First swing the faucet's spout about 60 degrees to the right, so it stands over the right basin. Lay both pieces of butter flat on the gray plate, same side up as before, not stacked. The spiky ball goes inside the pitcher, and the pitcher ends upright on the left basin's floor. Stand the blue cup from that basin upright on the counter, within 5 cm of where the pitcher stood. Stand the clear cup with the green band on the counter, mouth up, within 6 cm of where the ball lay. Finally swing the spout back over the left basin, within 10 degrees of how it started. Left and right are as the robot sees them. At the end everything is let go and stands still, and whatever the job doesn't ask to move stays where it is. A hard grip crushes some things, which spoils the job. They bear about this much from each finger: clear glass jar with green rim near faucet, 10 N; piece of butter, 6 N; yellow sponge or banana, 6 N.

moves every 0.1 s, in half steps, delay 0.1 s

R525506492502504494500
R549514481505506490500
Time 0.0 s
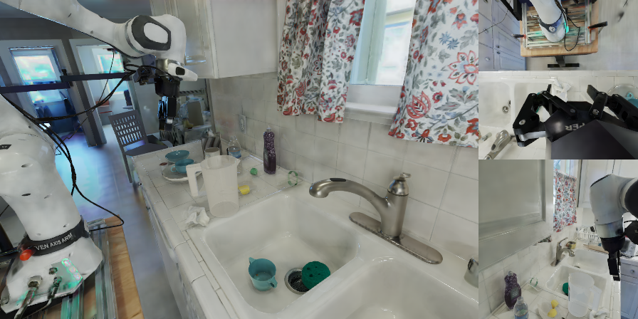C523 R436553437482594472450516585088e366461374

R576520473507510484500
R593526464507512480500
R597528463507512480500
R597530463508512478500
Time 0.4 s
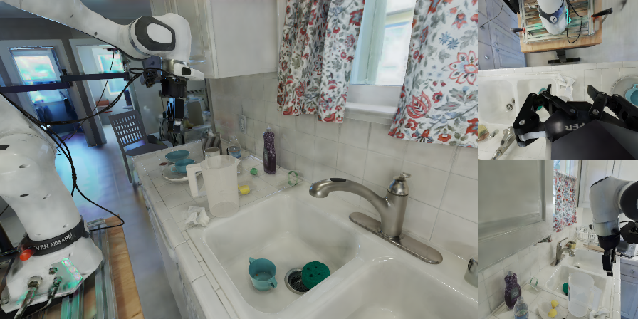C523 R447555434487596476457516589088e367460374

R595530465508510478500
R595530465510510479500
R568522473507508484500
R570520473505508484500
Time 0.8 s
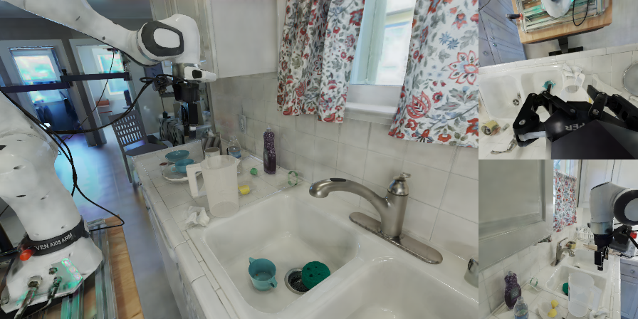C523 R459559430494598480463516591088e369460375

R576520471505508482500
R588524468508510478500
R568520473505508484500
R568522471505510484500
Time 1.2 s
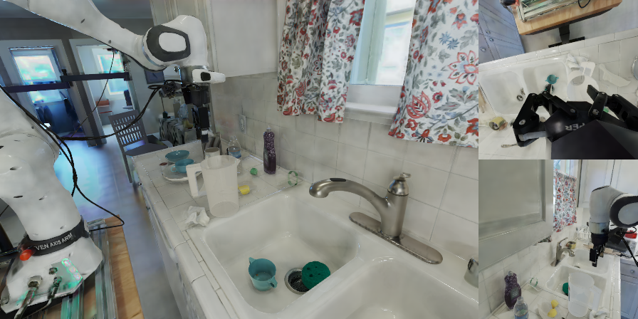C523 R471561425502599484469515594088e372460376

R574522471505510482500
R588524468508512478500
R568520473505510482500
R570522471505510482500
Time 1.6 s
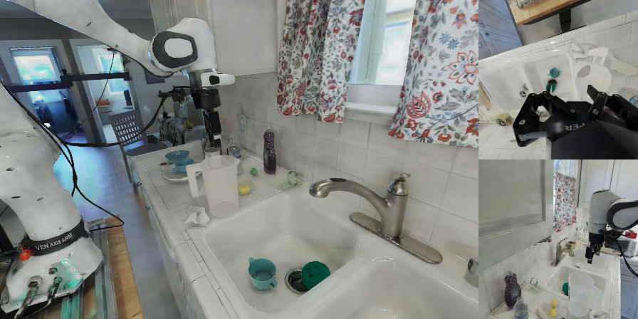C523 R481564421508599487474514596088e375460377

R574522473505510482500
R586524468506512478500
R568520475505510484500
R570522473505510484500
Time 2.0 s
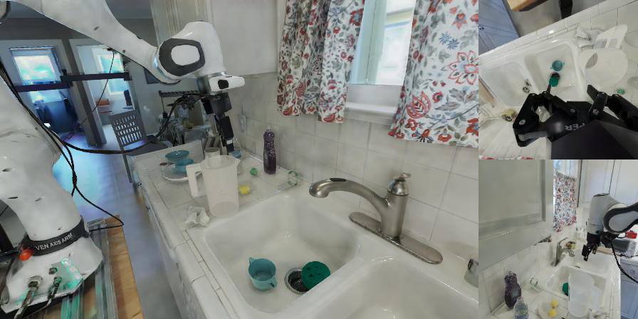C523 R492567417516598490480513597088e379460378

R576520473505512482500
R590520468508512478500
R572516475505510484500
R576518473505510484500
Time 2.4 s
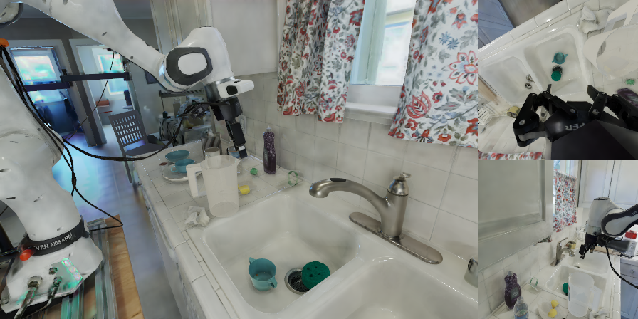C523 R500570414522597492485511598088e383461378

R584516474505512482500
R598516473508512478500
R578514477505510484500
R582516476505510484500
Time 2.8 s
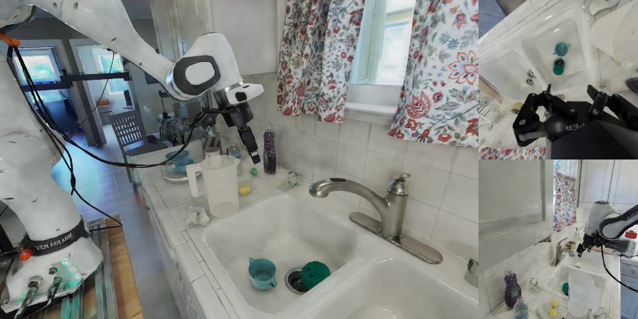C523 R511573410530595494491509599088e390462379

R588516476505512482500
R600516471505512480500
R580514475505510484500
R584518476505510484500
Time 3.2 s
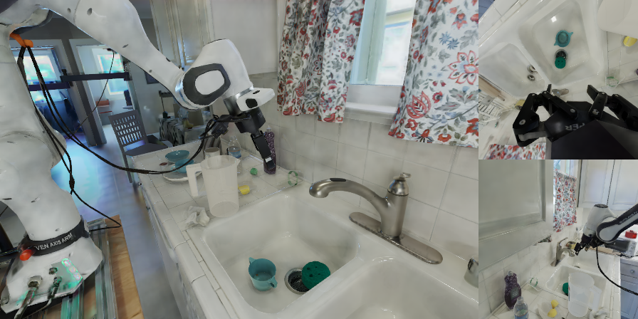C523 R520575406536593495496507600088e396463380

R588520476505510482500
R598520473507512480500
R602532471507512480500
R604542471505510482500
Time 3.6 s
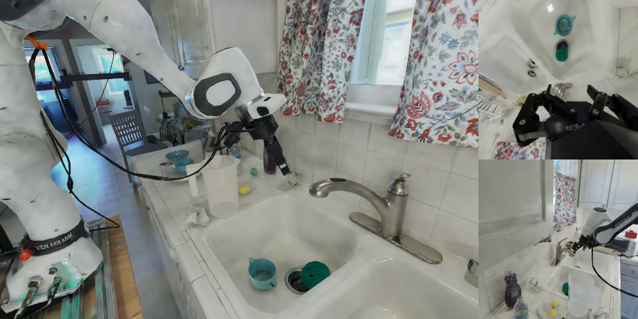C523 R531578403542591496501503600088e404466381

R594542478505508486500
R583548486503506488500
R573546491503504490500
R565544494501504492500
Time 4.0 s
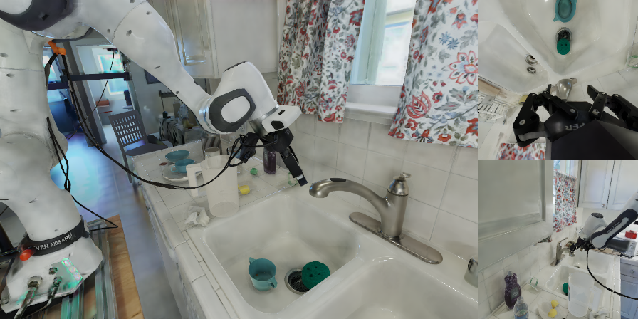C523 R542586399547588497505501600088e415471382

R554534496500502494500
R546528497
R540522499
R534516498
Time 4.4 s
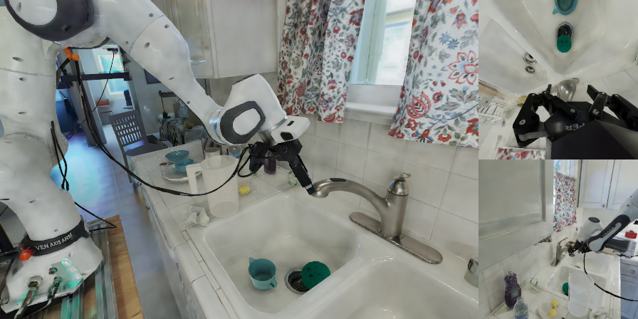C523 R547592399548588497506501600088e421475383

R530514496
R528512496
R528512496
R528512496
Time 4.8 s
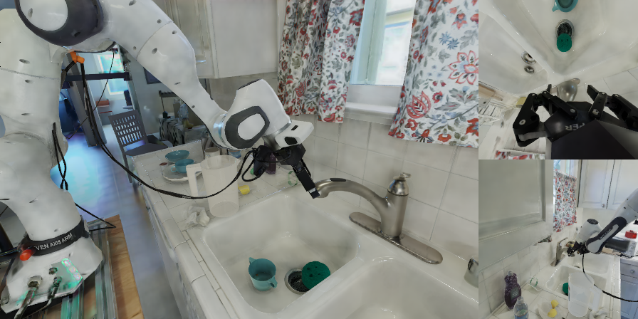C523 R549594399548588497506501600088e424477384

R524510496
R522506496
R518500495
R516496497
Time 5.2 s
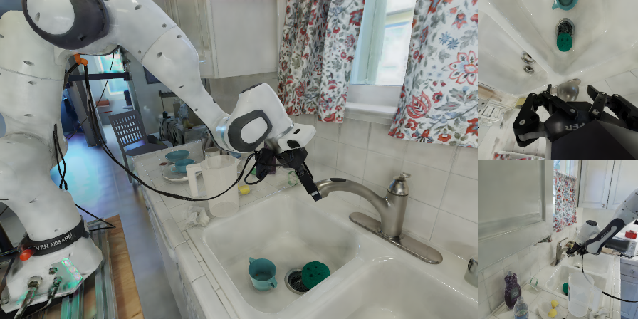C523 R550596399548588497506501600088e426479384

R514494497
R514494497
R512496497
R508500497
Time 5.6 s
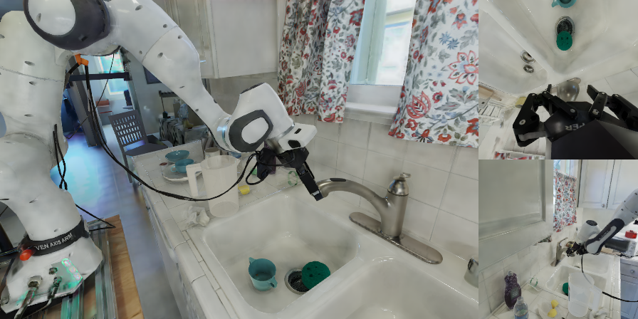C523 R552595399549587497506500600088e426479384

R504500498
hold
hold
hold
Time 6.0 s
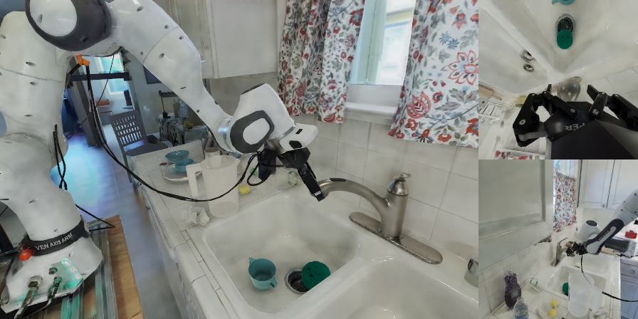C523 R552596398550587497506500600088e427479384

hold
R500500478500492500482
R501500454498482500482
R503500426498472500485
R504500408498464500500
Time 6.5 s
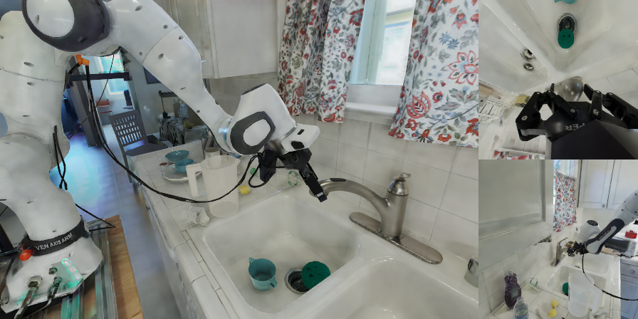C523 R553595395550587498502501600072e427479381

R502502414498468500500
R508500410496466500500
R514502415496464500500
R515502429498466500500
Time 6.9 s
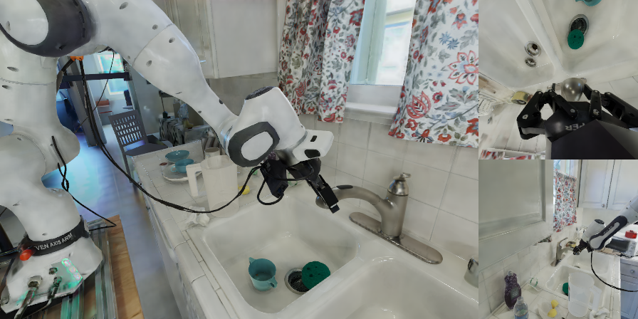C523 R555595381550586505485503599070e428481366

R525502426498464502500
R533502422498462502500
R533504430498464504500
R543504429498462504500
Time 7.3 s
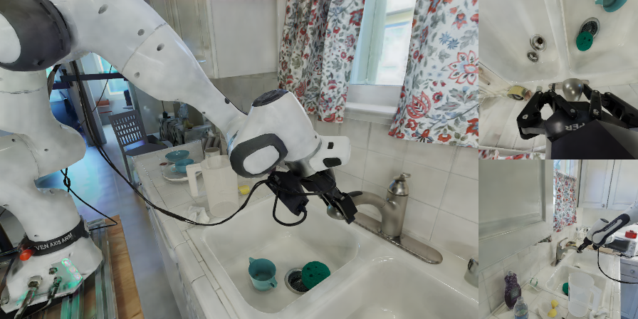C523 R559595369550586512469505595070e429484354

R551504431498460504500
R548504443498462504500
R554506448500464502500
R553506456500466502500
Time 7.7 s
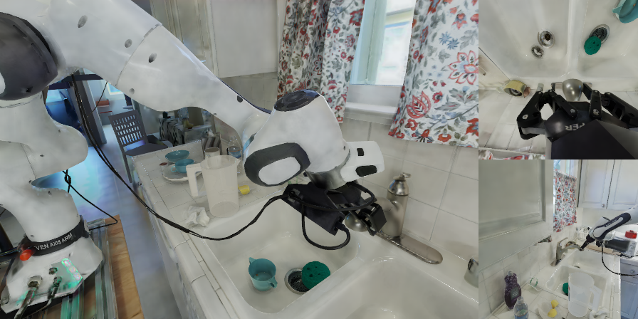C523 R566595358547586517454507589070e431491344

R551506463500468502500
R546506471502472502500
R533506484502478502500
R529504490502480500500
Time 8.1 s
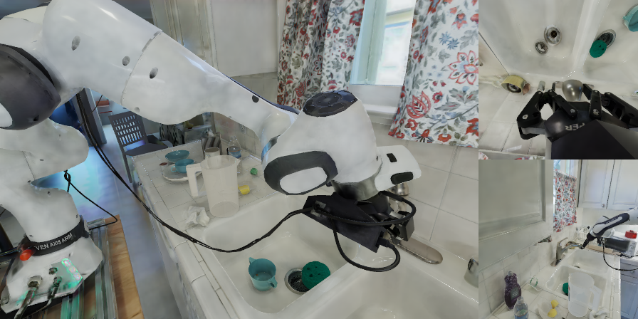C523 R572595352545587521445508583070e434497339

R524504496502482500500
R520502495500482502500
R520500495500482502500
R518500495500484502500
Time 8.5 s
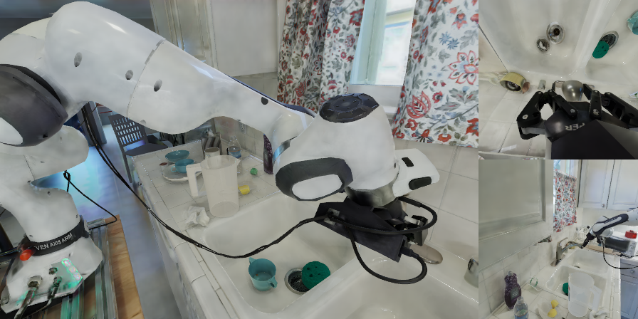C523 R575596350544586524441508580070e435501337

R518500495500484502500
R518500495500484502500
R514500499500486502500
R510500503500488502500
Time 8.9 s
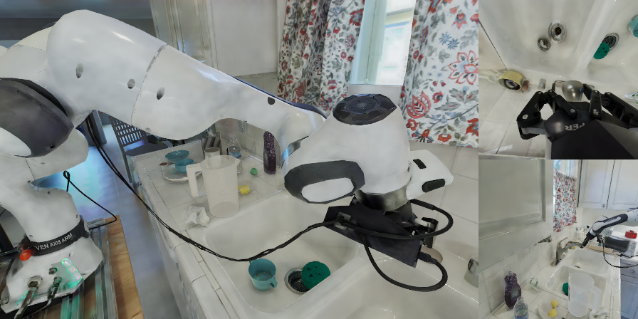C523 R577596349543586526438508578070e437504336

R506500504500490502500
R501500508498492502500
R501500510498492502500
R499500510498492502500
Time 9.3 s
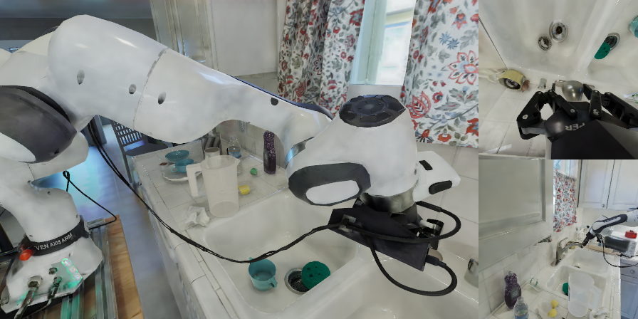C523 R578596348543586526437508577070e437506336

R499500510500492502500
R499500508
R499500508
R498498506
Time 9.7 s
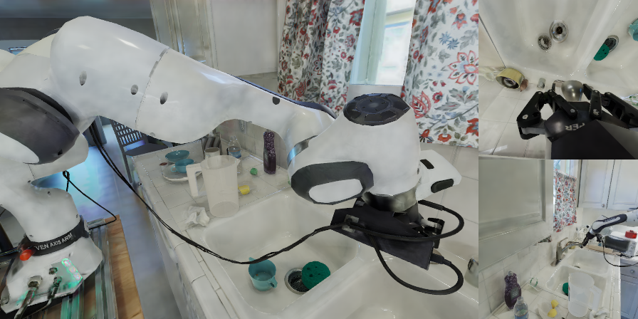C523 R578596348542587527434508575070e438506336

R498498506
R498498504
R498498502
hold
hold
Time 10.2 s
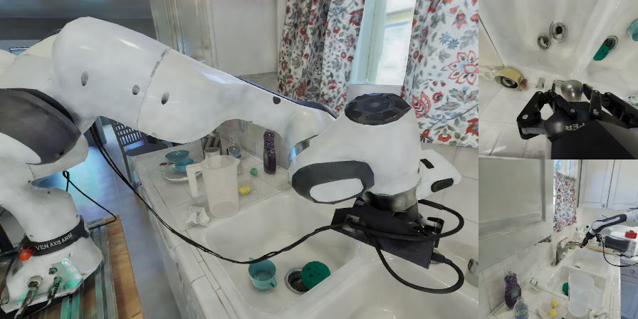C523 R578596349541587527434508575070e438506336

hold
hold
hold
R487474491500502500518
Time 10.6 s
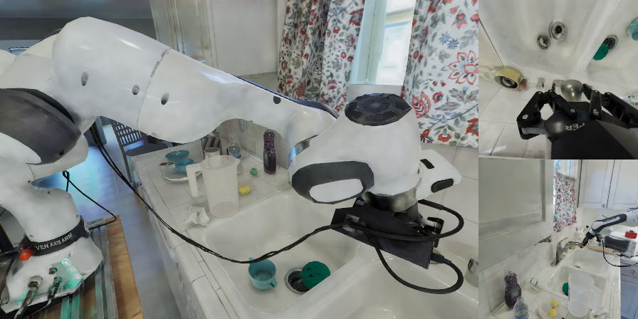C523 R578596349542587528434508575070e438506336

R475452482498504500518
R458416469498502500515
R439390460496498502505
R426414495492484503500
